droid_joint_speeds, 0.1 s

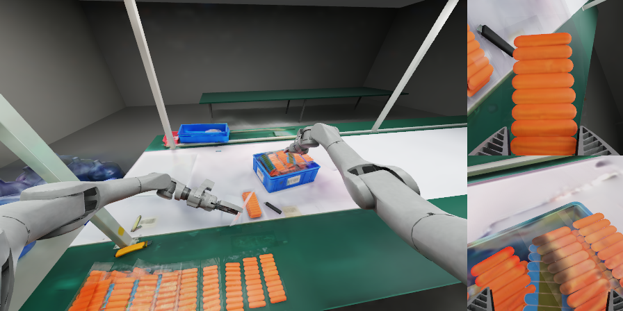R joints 2 -21 -19 -54 47 -54 -25, 836 -359 224, 69 -16 -70, -23 -97 0, 99. L joints -5 52 87 -74 -90 41 -52, 436 23 149, -8 -92 -39, -37 -33 87, 59. Base. Camera 54 24 733, 83 3 -56, 2 -100 -2

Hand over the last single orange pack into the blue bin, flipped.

[0.00, 0.00, 0.00, 0.00, 0.00, 0.00, 0.00, 0.17, 0.27, 0.21, -0.25, 0.09, -1.02, 0.44, 0.17, 0.55, 0.000, 0.000, 0.00]
